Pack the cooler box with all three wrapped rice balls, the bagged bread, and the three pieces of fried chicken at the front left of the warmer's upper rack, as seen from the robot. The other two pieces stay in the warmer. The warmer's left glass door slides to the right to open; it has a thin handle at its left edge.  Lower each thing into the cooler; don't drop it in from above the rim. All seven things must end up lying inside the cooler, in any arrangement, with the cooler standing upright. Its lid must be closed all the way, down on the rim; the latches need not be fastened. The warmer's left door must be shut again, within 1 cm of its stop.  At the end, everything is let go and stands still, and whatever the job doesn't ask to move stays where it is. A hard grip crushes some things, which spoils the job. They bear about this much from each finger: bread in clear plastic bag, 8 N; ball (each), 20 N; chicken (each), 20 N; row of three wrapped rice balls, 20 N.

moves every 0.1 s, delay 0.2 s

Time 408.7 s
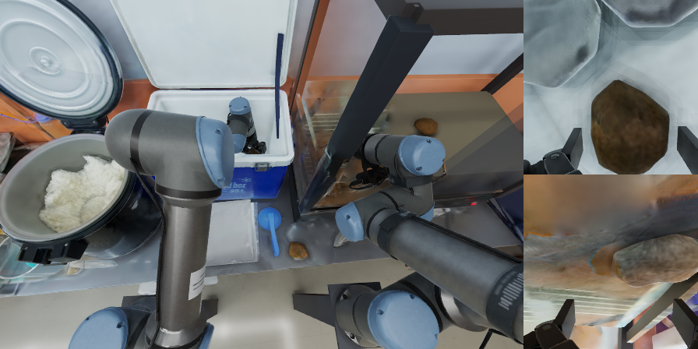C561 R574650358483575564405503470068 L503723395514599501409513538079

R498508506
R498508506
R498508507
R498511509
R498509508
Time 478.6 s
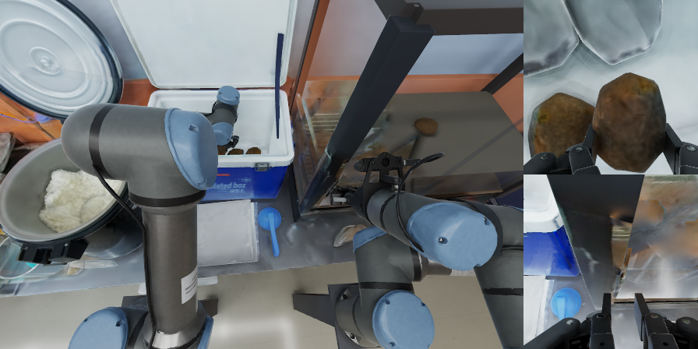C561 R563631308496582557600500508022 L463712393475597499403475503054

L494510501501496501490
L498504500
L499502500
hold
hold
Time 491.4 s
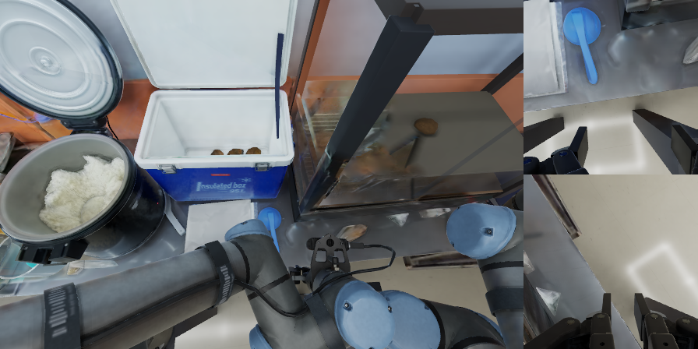C561 R649642272530594484454500411022 L550664266505596526599498489071

L565547539502527494500
L562550539503527494500
L557553539504527495500
L552556537506527495500
L545557535507526495500
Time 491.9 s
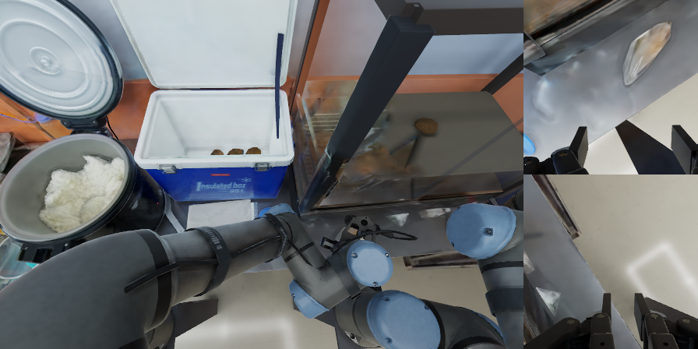C561 R649642272530594484454500411022 L579685282523594523586491449071

L538557532508525495500
L532554529508523495500
L525552525509521496500
L520547521508519496500
L514541517508516497500
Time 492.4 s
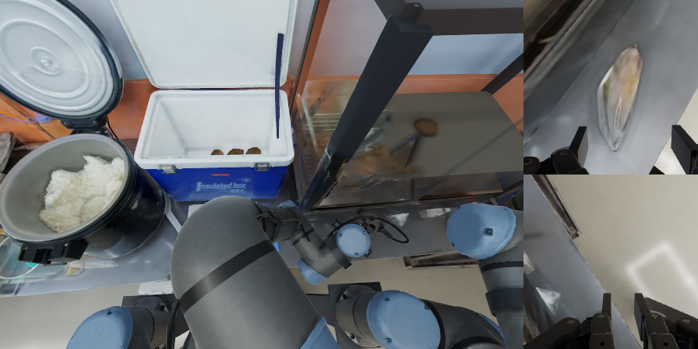C561 R649642272530594484454500411022 L597709296540589522559493420071

L510534514507513497500
L506525510505509498500
L504516506503506499500
L502507503
L501503501
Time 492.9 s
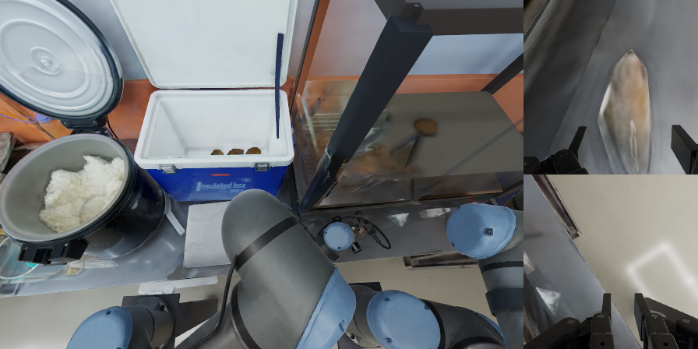C561 R649642272530594484454500411022 L601723301548585522543500410071

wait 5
L502505502
L505510503
L504510503
L505510502
L506510502
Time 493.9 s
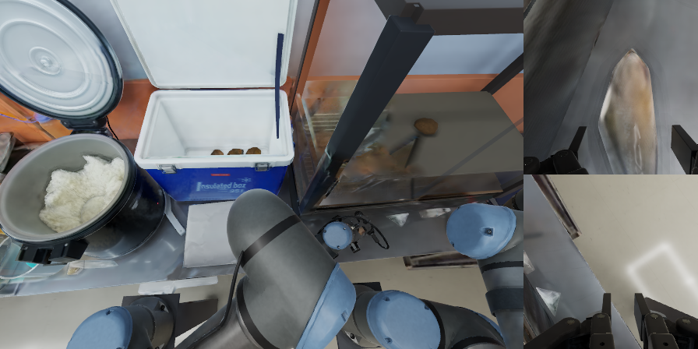C561 R649642272530594484454500411022 L603727303548585522542500409071

L508513503
L507513503
L507513502
L504509501
L504507501
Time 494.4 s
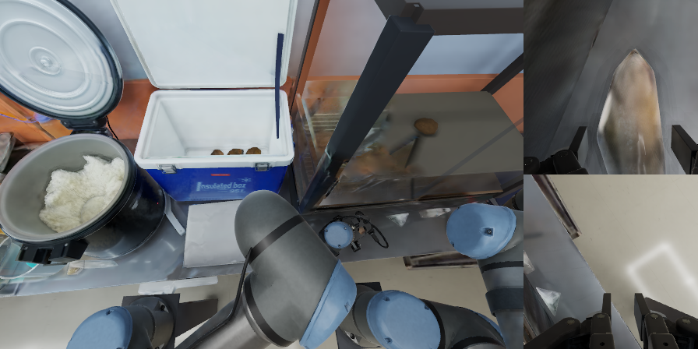C561 R649642272530594484454500411022 L606732304548585522542500409071

L503507501
L504508501
L503506500
L502503500500500500482
L501501500500500500482
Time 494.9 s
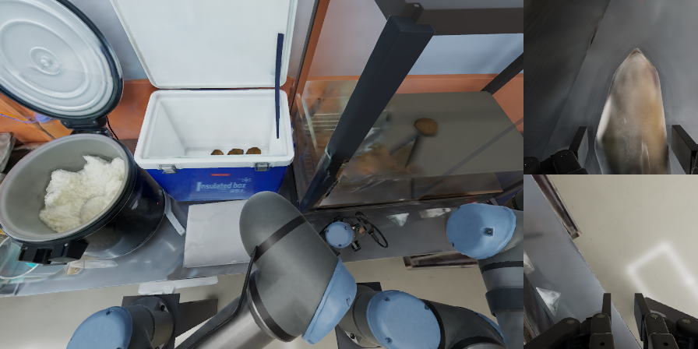C561 R649642272530594484454500411022 L607735305548585522542500409071

L500501499500500500484
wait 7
L499499500
L499497500
L499491500
L500486500
L501481501
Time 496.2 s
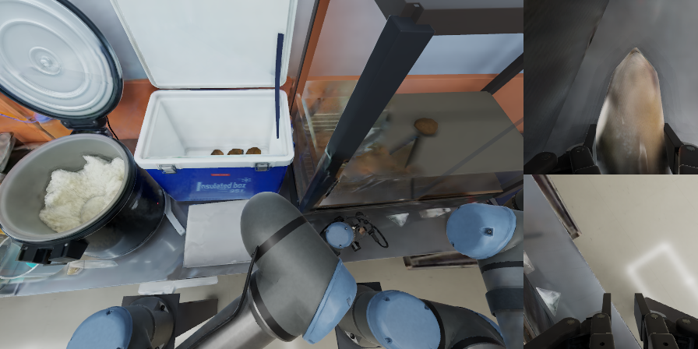C561 R649642272530594484454500411022 L607735304548585522542500409054

L501481501
L501480501
L501483501
L501489501
L501494500
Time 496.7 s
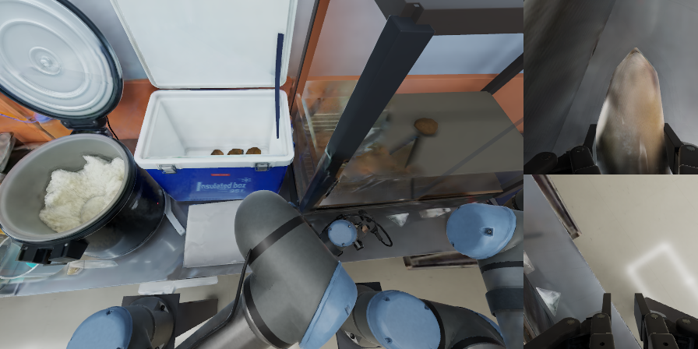C561 R649642272530594484454500411022 L607727305548585522542500409054

L501497500
L501497500
L500497501
L500497501
L500498501
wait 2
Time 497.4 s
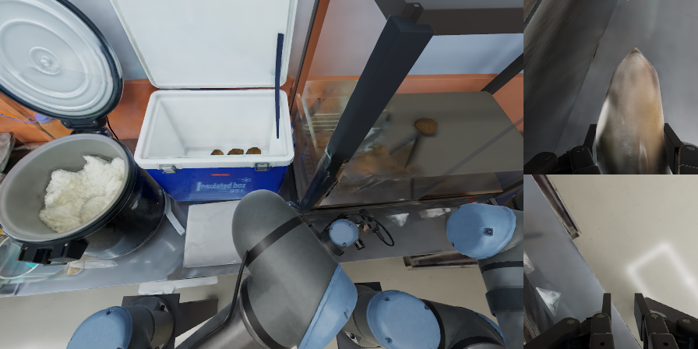C561 R649642272530594484454500411022 L607726304548585522542500409054

hold
L500496500499499500500
L498488497498497499500
L495476493496494498500
L491464487493491497500
L488452482491489497500
L484443477488486496500
